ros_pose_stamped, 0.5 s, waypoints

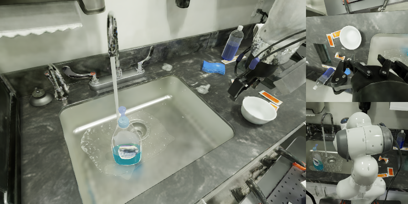R 399 28 122, 8 -23 -97, 8 97 -22, 89. Camera 257 530 467, 54 -46 -71, -58 -81 8
pose: {position: {x: 0.3986, y: 0.0279, z: 0.1219}, orientation: {x: 0.035, y: 0.992, z: -0.113, w: 0.044}}
gripper: {position: 0.0886}

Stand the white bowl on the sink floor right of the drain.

pose: {position: {x: 0.3482, y: 0.0049, z: 0.0808}, orientation: {x: 0.029, y: 0.991, z: -0.128, w: 0.030}}
